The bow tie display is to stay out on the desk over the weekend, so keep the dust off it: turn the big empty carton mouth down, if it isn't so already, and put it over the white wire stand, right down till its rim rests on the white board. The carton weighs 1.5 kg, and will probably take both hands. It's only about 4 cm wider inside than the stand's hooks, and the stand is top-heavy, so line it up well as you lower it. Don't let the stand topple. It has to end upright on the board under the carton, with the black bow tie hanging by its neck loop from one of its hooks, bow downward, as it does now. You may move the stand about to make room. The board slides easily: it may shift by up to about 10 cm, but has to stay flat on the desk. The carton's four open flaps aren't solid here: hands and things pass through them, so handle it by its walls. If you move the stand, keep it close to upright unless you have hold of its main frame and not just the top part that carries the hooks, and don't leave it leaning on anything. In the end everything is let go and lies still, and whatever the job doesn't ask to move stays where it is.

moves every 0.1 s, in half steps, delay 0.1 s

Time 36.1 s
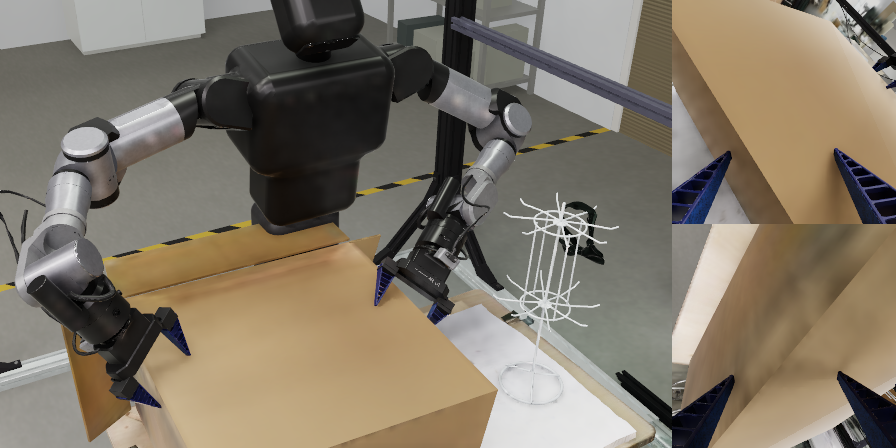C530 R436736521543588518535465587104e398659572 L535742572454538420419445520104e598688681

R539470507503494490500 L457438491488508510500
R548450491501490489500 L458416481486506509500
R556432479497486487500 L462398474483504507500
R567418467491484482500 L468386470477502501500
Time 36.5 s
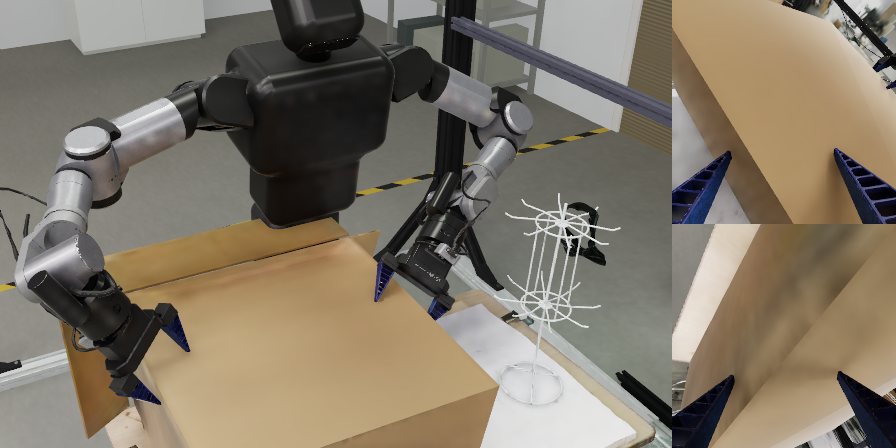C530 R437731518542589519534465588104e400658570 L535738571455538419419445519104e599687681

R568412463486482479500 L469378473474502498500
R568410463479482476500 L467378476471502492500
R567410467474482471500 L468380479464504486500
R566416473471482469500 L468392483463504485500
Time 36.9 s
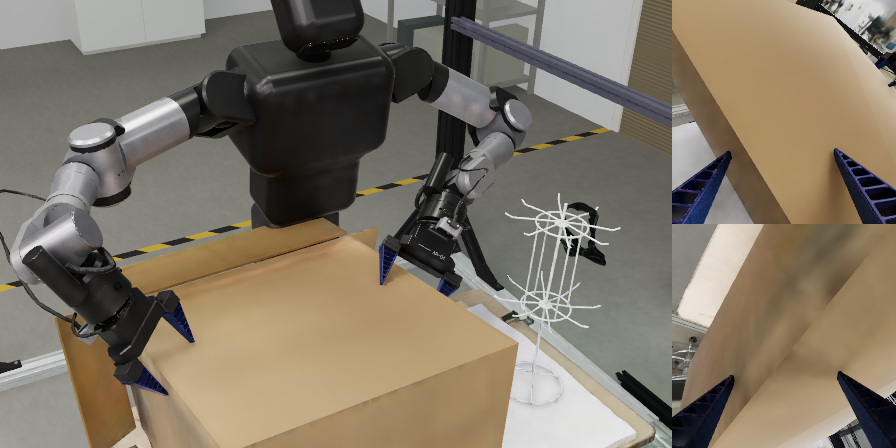C530 R442718509547588510525476594104e403655567 L538722565463533413412456520104e598688682

R566422478469482468500 L469402486464506483500
R560434488471484469500 L467412490466506483500
R558440492471484469500 L469416491465506480500
R558442496471484469500 L471422492465506480500
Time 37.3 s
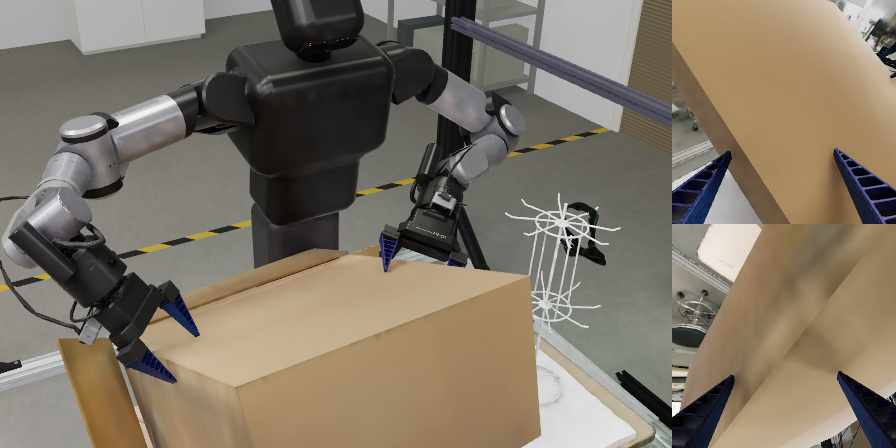C530 R447707500560580493517496598104e399653570 L540711562471523407406477524104e595692684

R557444498471484469500 L473426491465506480500
R557448498472484472500 L475430492466504478500
R559448499472484472500 L475430492466504478500
R561448500471484469500 L478434491467504476500
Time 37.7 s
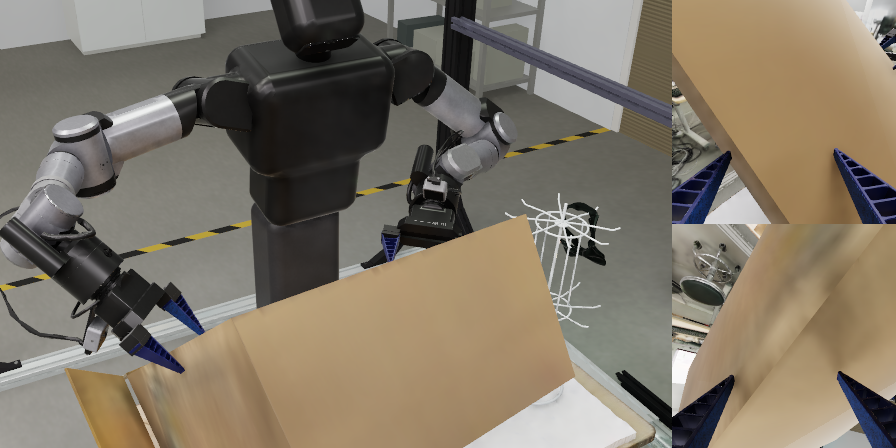C530 R452700495571567478514516598104e395655574 L543703559477511403403500523104e591697685

R560448502471484469500 L480436490467506476500
R562446503471484469500 L483438489468504475500
R563444504470484471500 L486440488468504475500e470528498
R566438503470484471500 L489438487469504473500
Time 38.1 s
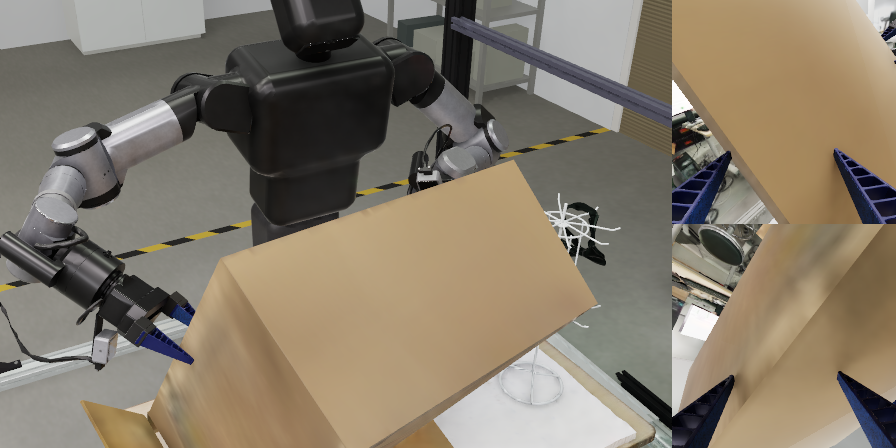C530 R457693489581549467516536592104e395662575 L546696556482498402404522517104e586701686

R566436503470484471500 L490438488469502473500
R569430502470484471500 L493430487469502473500
R569424502470482471500 L497430489471502474500
R573414502470482471500 L500418487471502474500
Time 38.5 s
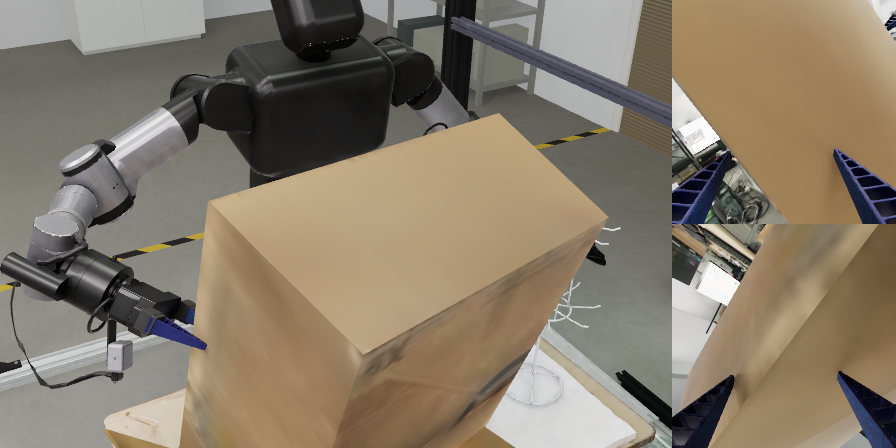C530 R465685483588528461521552583104e399669574 L552687553485486402410542507104e582705685

R575402503471484474500 L506408485474502473500
R574392509481484484500 L505398491481504484500
R572388517493484492500 L499392497488506492500e562448467
R569388522495484497500 L496388503491508495500
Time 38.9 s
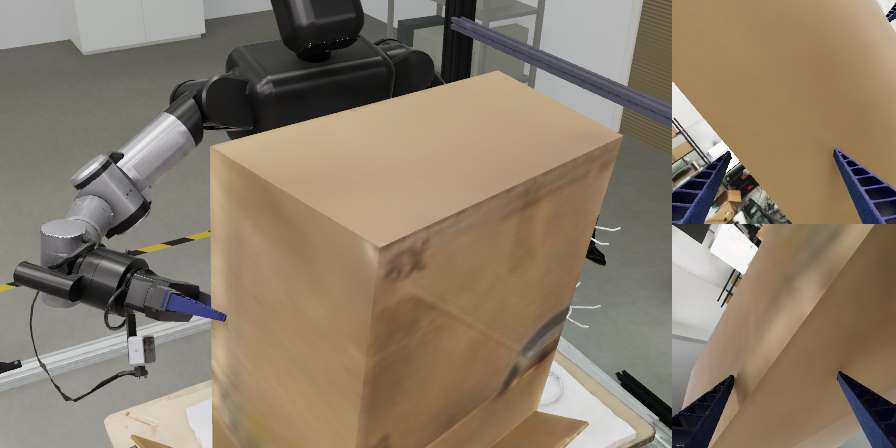C530 R474669478591512460526559576104e406670569 L559673550487478403415553499104e587701681

R571390528494486499500 L500384504492508494500
R568398533494486499500e517472480 L499392506492508494500
R567404537494486499500e521476481 L494400508492508494500
R562414541495484497500 L490412511492508494500
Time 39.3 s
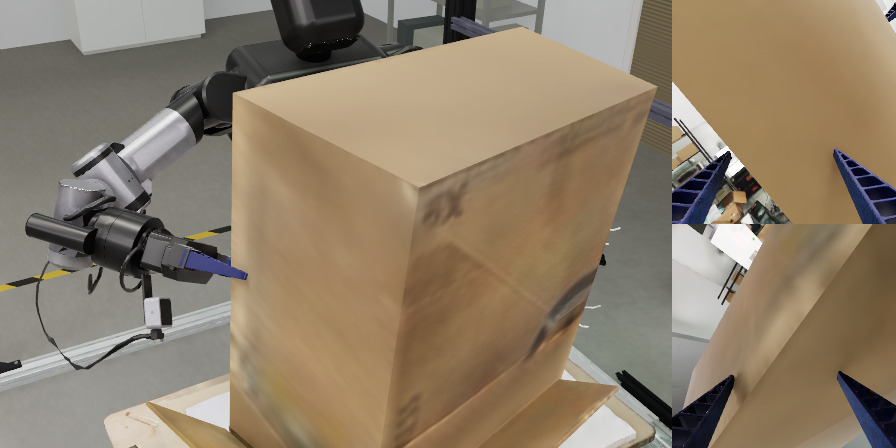C530 R482652477591512460526559576104e408663566 L566656549488478403415553498104e599687677

R559422542495484497500 L486420513492510494500
R547450540494486499500 L476446512492510494500
R536472539494486499500 L466468509492510494500
R530482538496486500500 L461478509494510495500
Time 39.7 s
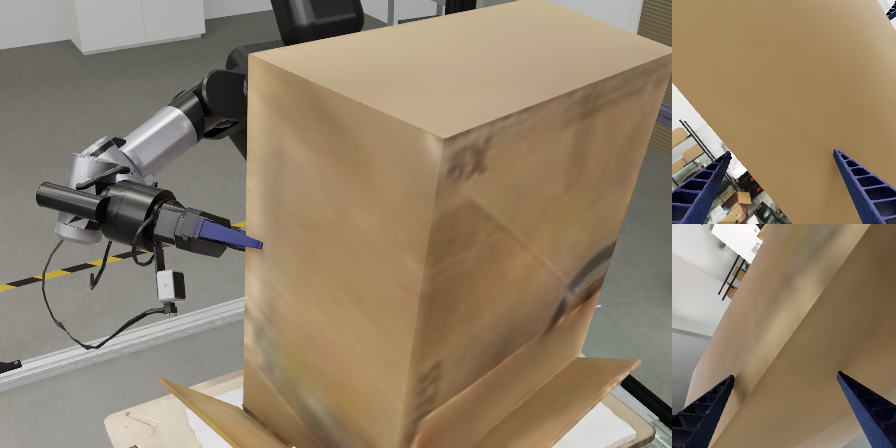C530 R486643477591511460526560576104e409660564 L571647550489477403416553497104e604678677

R529484540497486501500 L461478509493512496500
R529484540496486500500 L461478509493512496500
R530484538496486498500 L461480509494510495500
R530484538496484498500 L462480508494510495500
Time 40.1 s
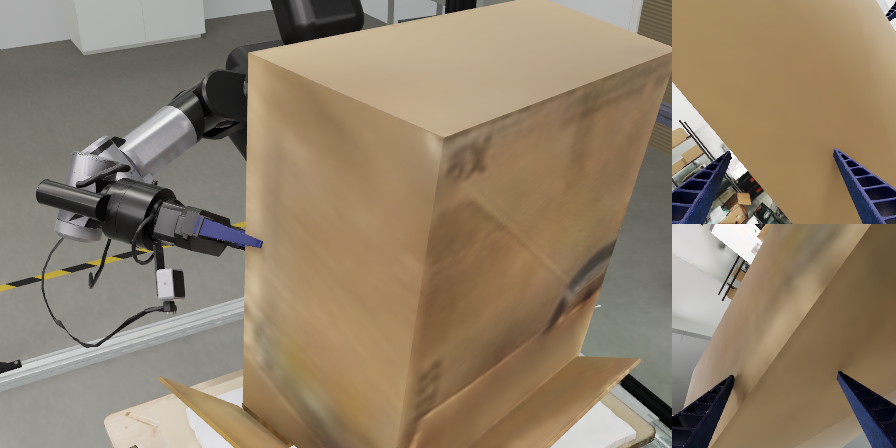C530 R486642478591511460526560576104e409660564 L571647550488477403415553497104e604678678

R531484536496484498500 L462480508494510495500
R530482538496486498500 L462480508494510495500
R530482538496486498500 L462480508494510495500
R530482538496486498500 L462480508494510495500
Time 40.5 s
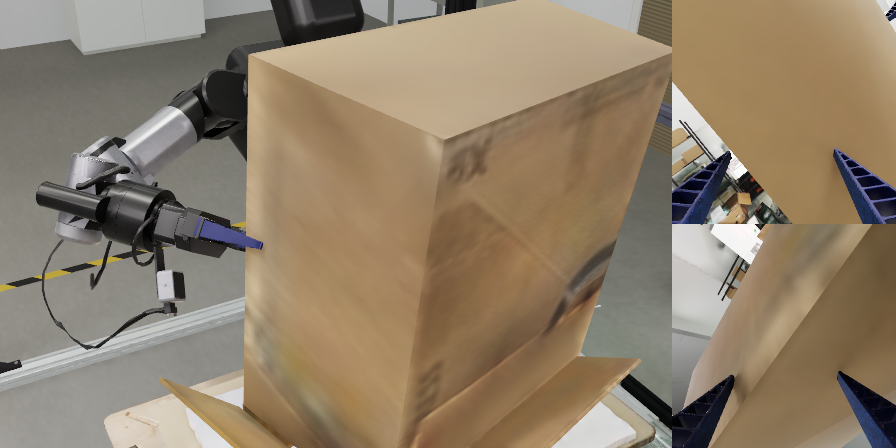C530 R486643477591511460526560576104e409660564 L571647550489477403416553497104e604678678

R530482538496486498500 L462480508494510495500
R530482538496486498500 L462480508493510496500
R538460549496486498500 L468456517494510495500
R547438558496484498500 L478434529494510495500
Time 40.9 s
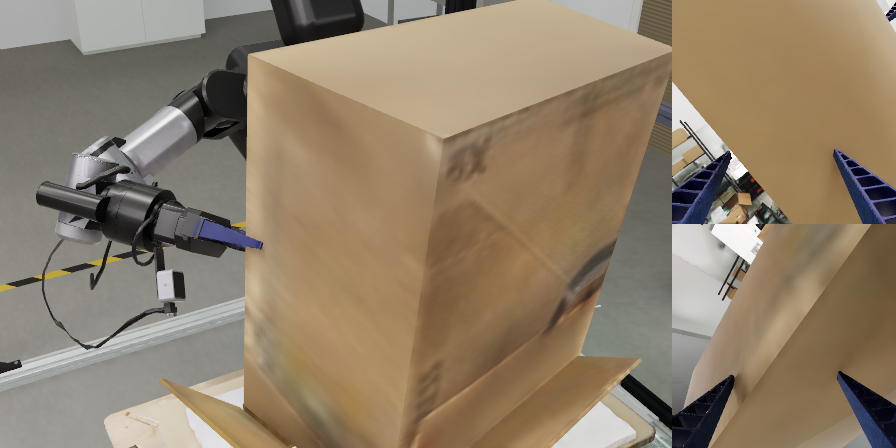C530 R487642478591511460526559576104e409659564 L571646551489477403415553497104e605676678

R556412570494484499500 L486404545492510494500
R564398580494486499500 L493392553492510494500
R567396589494486499500 L497390559493510492500
R567402593494486499500 L497396562494510490500
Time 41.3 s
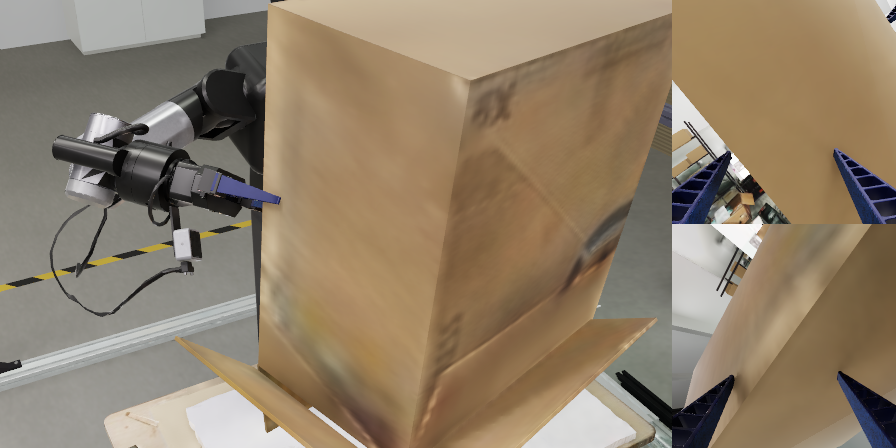C530 R493628485592510461526558577104e407654565 L577631558489477403415553497104e608662687

R569410601494486499500 L500406570496510491500
R573416607494486499500 L503412576496510491500
R558444588494488499500 L489442557497510489500
R542466571494488499500 L475466539497510489500
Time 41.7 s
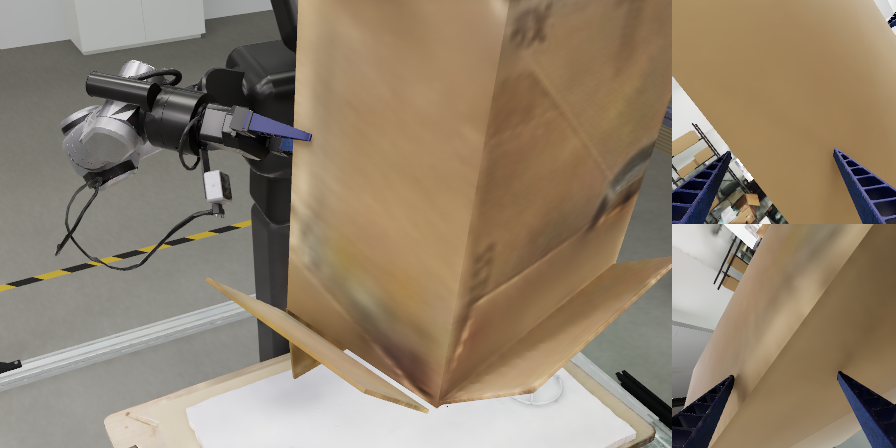C530 R502613497592509463526558577104e404647566 L586614571490475404415553496104e605647702

R536480561496488500500 L467480530498510490500
R535480559496488500500e504500497 L467480528498510490500
R535478559496490500500 L466478527497510489500
R534474560494490499500 L466480527497510489500
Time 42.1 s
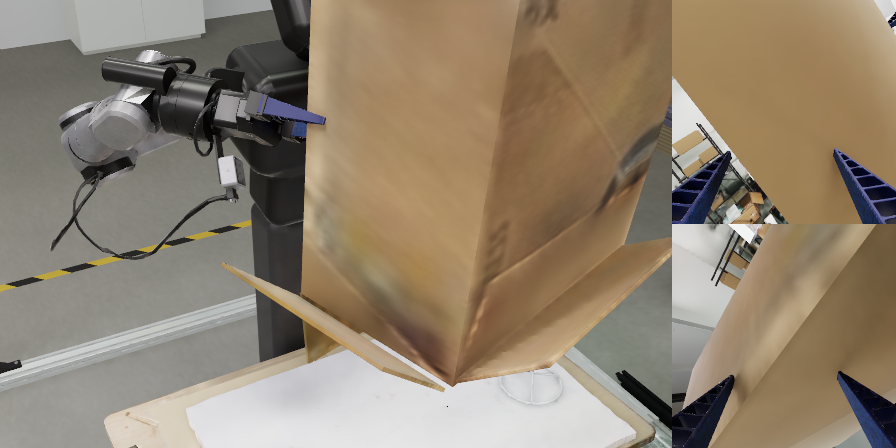C530 R506611502593509463525558577104e404645567 L589611576490476404416553495104e601644709

R533472562494488499500 L467480526498510490500
R531476557496488500500 L463482519498512490500
R531478557496490500500 L464486522498512490500
R534480560494490499500 L465488525498510490500
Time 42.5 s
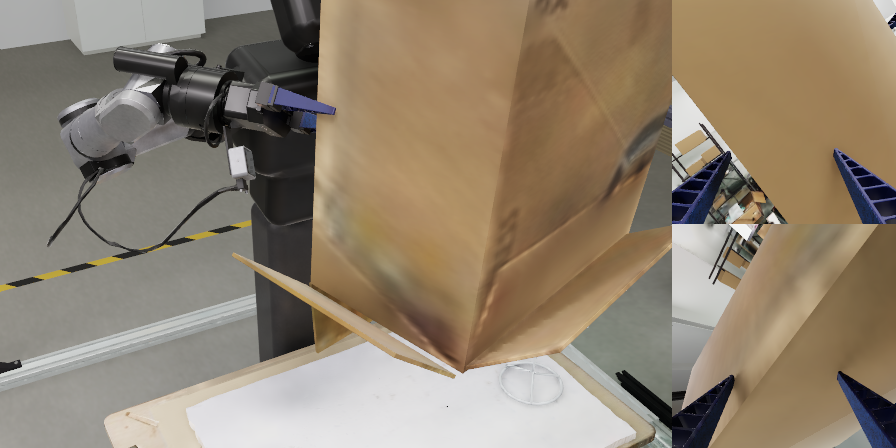C530 R509609506593509464525558578104e403644567 L591609581491475404416554494104e598642714

R534480560495488497500 L464490526498510490500
R534482560496488498500 L462492525498510490500
R534484560496490500500 L463492524498510490500
R533480562494490499500 L464492522498510490500
